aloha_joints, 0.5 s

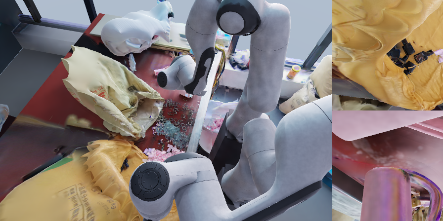R joints -5 15 -10 -153 -54 123 30, 249 -333 64, -53 -59 -61, 76 -65 -2, 30. L joints 14 -33 21 -152 13 119 69, 298 361 312, 0 -1 -100, 2 -100 1, 78. Camera 248 471 1002, 11 -53 -84, -98 -20 0
[0.238, -0.585, 0.358, -2.651, 0.220, 2.082, 1.200, 1.00, -0.093, 0.264, -0.166, -2.676, -0.951, 2.154, 0.515, 0.39]

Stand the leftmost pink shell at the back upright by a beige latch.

[0.238, -0.585, 0.358, -2.651, 0.220, 2.082, 1.200, 1.00, -0.051, 0.368, -0.168, -2.614, -1.013, 2.063, 0.583, 0.25]
